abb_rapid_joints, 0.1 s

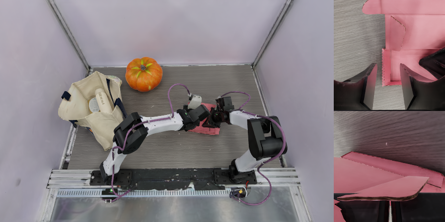R joints 8 91 40 -12 -21 31, 286 -188 17, 36 41 -84, -22 -84 -50, 0. L joints -62 121 91 -26 -33 -42, 298 -107 71, 70 -15 -70, -19 -98 3, 40. Camera -168 12 962, 50 1 -87, -1 -100 -2
T_ROB_R: MoveAbsJ [8.0,91.0,39.6,-12.0,-20.7,31.5], vmax, fine, tool0;
T_ROB_R: g_MoveTo 0.0;
T_ROB_L: MoveAbsJ [-61.9,121.3,90.9,-26.0,-33.5,-41.8], vmax, fine, tool0;
T_ROB_L: g_MoveTo 39.8;

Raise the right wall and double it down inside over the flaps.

T_ROB_R: MoveAbsJ [7.9,91.9,39.6,-14.1,-19.1,31.0], vmax, fine, tool0;
T_ROB_L: MoveAbsJ [-62.0,124.0,88.0,-23.2,-33.8,-41.6], vmax, fine, tool0;
T_ROB_L: g_MoveTo 39.6;
